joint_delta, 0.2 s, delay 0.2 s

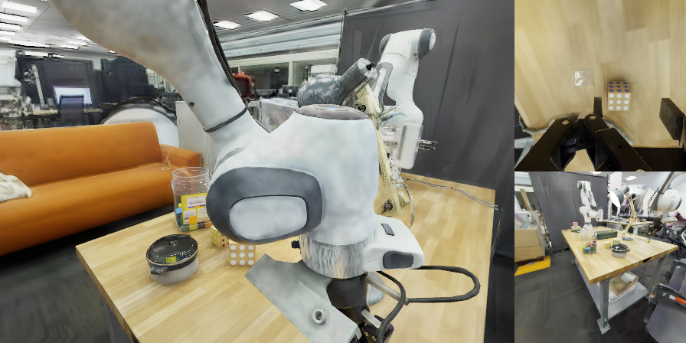R joints -36 33 -8 -117 19 159 -36, 455 -447 88, 16 -8 -98, 42 91 -1, 58. Camera 143 -477 440, 84 46 -29, 49 -87 1

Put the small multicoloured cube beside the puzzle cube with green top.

R480522517533519500474499
